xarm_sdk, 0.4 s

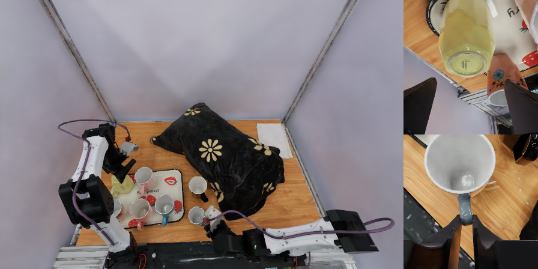R 86 -8 83, 59 59 -55, 71 -70 2, 13. L 298 403 146, -3 0 -100, -55 -84 2, 84. Camera -66 33 891, 62 -3 -79, -4 -100 1
right.set_servo_cartesian([85.8, -8.0, 83.1, 178.3, -56.7, 46.9])
right.set_gripper_position(127)
left.set_servo_cartesian([297.6, 402.6, 145.8, 178.9, 1.2, -33.3])
left.set_gripper_position(845)

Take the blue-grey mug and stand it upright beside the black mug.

right.set_servo_cartesian([85.1, -9.7, 58.4, 178.7, -56.9, 46.9])
right.set_gripper_position(0)
left.set_servo_cartesian([303.5, 402.9, 101.6, 179.9, 0.0, -33.5])
left.set_gripper_position(848)
